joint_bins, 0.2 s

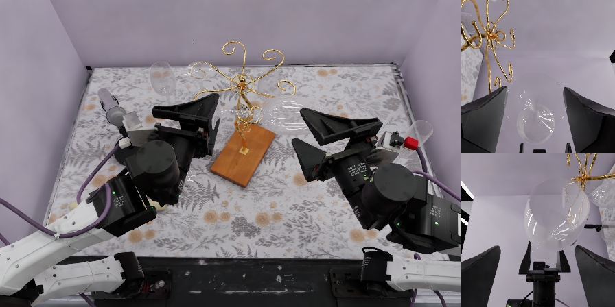R joints 72 44 59 -15 54 92, 186 -95 427, 95 32 1, 0 2 -100, 89. L joints -61 55 61 -7 -48 -90, 243 77 414, 98 -22 -1, 1 -2 100, 68. Camera -169 26 934, 52 2 -86, 0 -100 -3

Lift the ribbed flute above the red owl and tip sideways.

116 118 138 95 102 116 254 150 125 143 104 159 152 155
